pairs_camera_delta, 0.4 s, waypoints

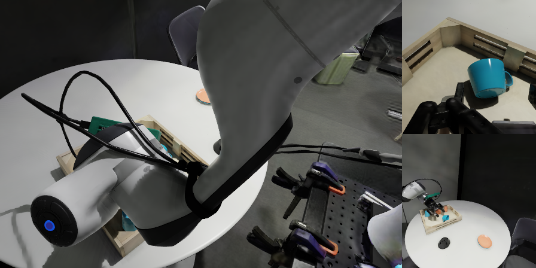R -128 57 625, 14 -14 98, 97 23 -11, 75. Camera 542, 10 -73 -68

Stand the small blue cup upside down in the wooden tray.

position x=+4 y=+2 z=+38 rotation rx=+0.1 ry=-5.6 rz=-4.7 grip=+1
